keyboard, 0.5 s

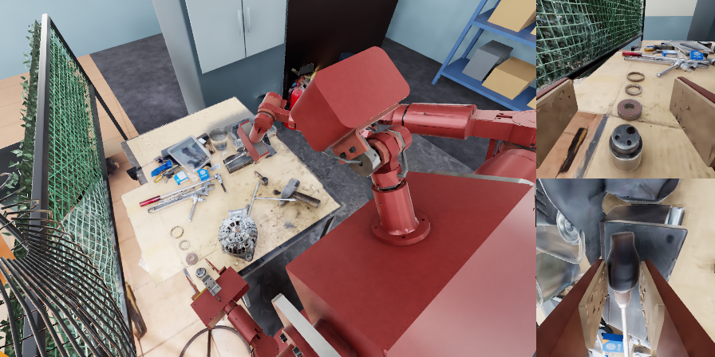R -82 768 687, -25 89 37, 53 45 -72, 20. L -201 761 203, -71 17 68, 69 0 72, 61. Camera 851, 0 81 58, 100 0 0

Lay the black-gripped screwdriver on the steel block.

R> f4 x20
